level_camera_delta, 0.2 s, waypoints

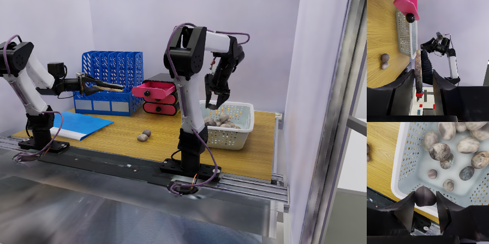R 114 325 1028, -24 86 46, 97 20 13, 38. L -367 286 1179, 95 3 30, 2 -100 2, 33. Camera 493, 0 36 93, 100 0 0

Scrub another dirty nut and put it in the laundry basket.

R557533500493519477462 L500500500500500500467
